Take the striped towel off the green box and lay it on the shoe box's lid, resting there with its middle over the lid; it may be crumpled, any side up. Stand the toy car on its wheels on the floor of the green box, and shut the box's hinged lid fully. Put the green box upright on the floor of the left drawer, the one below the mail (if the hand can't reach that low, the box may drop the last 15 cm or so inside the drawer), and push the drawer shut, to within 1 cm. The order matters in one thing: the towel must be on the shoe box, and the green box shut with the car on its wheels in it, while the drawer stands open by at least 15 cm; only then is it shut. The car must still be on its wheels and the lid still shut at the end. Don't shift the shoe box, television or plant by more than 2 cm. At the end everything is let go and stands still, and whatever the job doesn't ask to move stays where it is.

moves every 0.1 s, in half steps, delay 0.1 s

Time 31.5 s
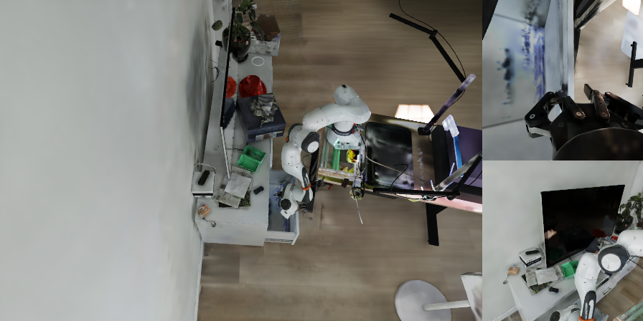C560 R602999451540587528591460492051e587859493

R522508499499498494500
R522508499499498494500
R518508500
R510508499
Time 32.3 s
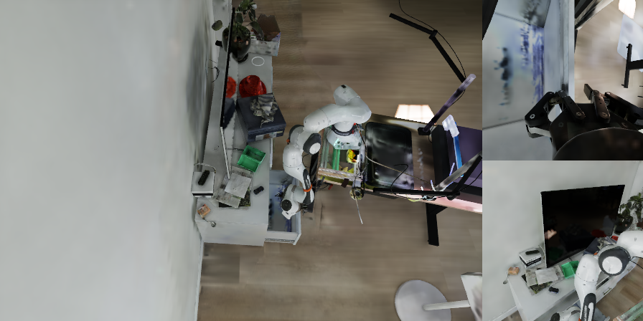C560 R606999450543586529590457493051e589859491

R496506502
R496506502
R496506502
R496506502
R496506502
R496506502
R479478492
R462450484
R442414481497502508500
R428384482497504512500
R420358497495508524500
R418344511494514534500e473312505
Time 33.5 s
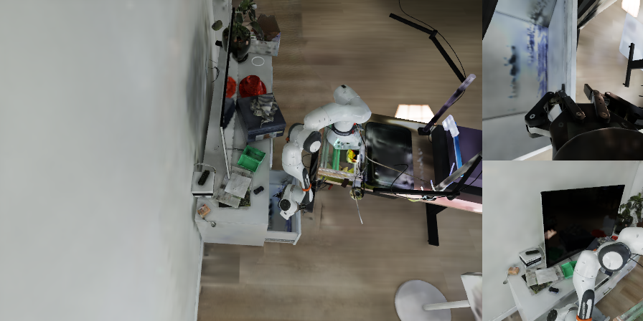C560 R599999446540588527592460494051e587851490

R418338529493518540500e487296505
R441374540498514532500
R445372544498514534500
R445368540494520532500
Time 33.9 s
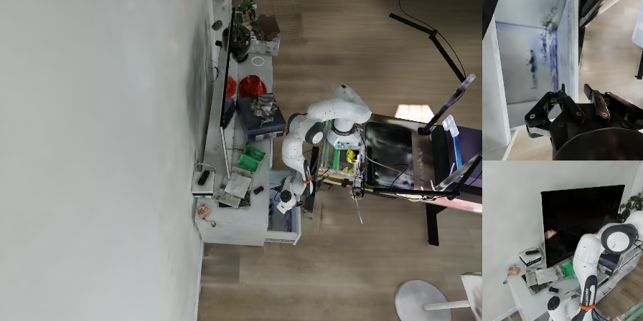C560 R589993445529593520596472490051e584832490

R439354537488528533500
R441346538485538526500
R447344540481544522500
R459354542479548512500
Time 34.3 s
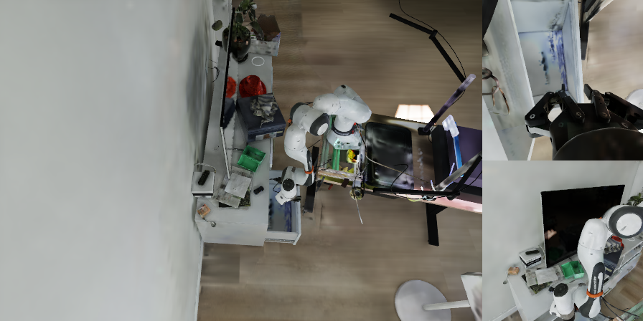C560 R580975447517598511596486478051e586812493

R469366543477550505500
R475376539474552501500
R480382532472552499500
R483384528472552497500
